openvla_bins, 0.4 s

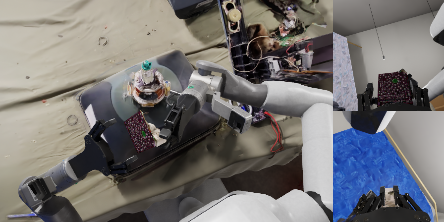R -4 52 473, -42 47 -78, 9 -83 -55, 16. L -86 58 483, 76 -46 -46, 50 86 -3, 72. Camera 1007, 0 -26 -97

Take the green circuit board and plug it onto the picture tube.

128 129 128 129 129 128 0 129 127 128 128 128 127 255
